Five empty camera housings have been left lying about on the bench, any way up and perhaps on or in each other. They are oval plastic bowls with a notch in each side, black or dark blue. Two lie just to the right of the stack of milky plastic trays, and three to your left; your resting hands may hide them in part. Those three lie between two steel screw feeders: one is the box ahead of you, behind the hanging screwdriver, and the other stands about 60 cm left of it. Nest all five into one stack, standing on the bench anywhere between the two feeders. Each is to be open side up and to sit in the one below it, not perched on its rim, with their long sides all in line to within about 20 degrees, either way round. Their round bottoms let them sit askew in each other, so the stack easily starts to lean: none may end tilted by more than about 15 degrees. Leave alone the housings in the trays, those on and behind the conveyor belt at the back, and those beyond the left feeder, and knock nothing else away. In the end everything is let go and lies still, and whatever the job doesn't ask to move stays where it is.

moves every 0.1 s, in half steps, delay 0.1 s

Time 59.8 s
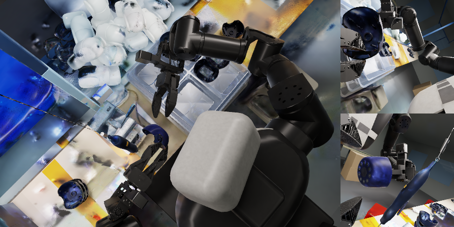C580 R490715281482505402456589512092e574691330 L495720264561518577567540438016e495698140

hold
hold
R512500521500504500460 L496498485497500502490
R523498545500508500460 L492496471495500504490
R554498575503520500460 L482492445489500509490
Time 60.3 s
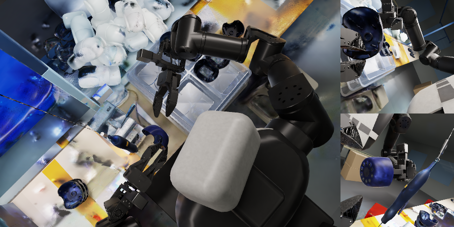C580 R492715284481505402456589513079e577690330 L494720262561520577567540437016e495696138

R577496592503530500460 L478488426483500514490
R592498601506536498470 L466486412478500517490
R593498599509538498481 L460486407476500519490
R595504601513540497492 L440492415473498521490
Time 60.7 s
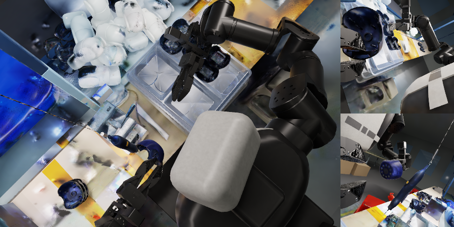C580 R508713305457508410460588527028e602680331 L488717245558537573562538432016e495684128

R596510600516540495500 L427496423472498522490
R598516599519540492500 L414500436470498523490
R598520599520540490500e592432455 L407504446470498523490
R601530599520542487500e581480431 L401506458471500525490
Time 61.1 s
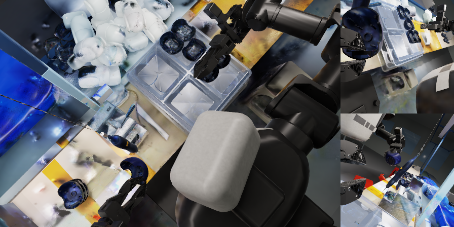C580 R524714323437519425471584546027e622666327 L474717233551557565559532426016e493676123

R601530609526546487500 L399510465471500525490e438490505
R602534611529548485500 L395514473471500525490e429490510
R596536605528546483500 L396514478471498525490
R589542600528544481500 L396516480470498526490
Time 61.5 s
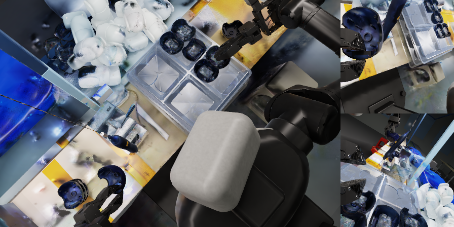C580 R543721345420537453496575566027e635665313 L454720226540577551554525420016e480672124

R588544602528544478500 L397518482469500525490
R589550598524544476500e514530443 L398522486470500523490
R587554594524544476500e506536449 L397524489472500522490
R580554595524544476500 L399526491470500521490
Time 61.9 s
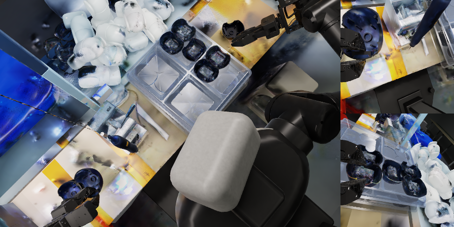C580 R563733368420559492534557575027e640670300 L431725222523592531551516416016e461663128

R579558591522542473500 L399528491470500521490
R578564589519542472500 L400528492473500521490
R578566589516544472500 L400528489475500520490
R574570587513542474500 L406526490475500517490
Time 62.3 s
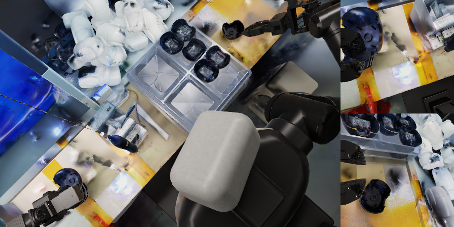C580 R578745385434572521563538568027e638675296 L413730221510598515550508414016e446652136

R570570585511538476500e461556508 L411526491478500514490
R534562562508526484500e459552512 L437522491483500511490
R492550542505516493500 L457520491488500507490
R485528520502508499500 L481512495494500502490
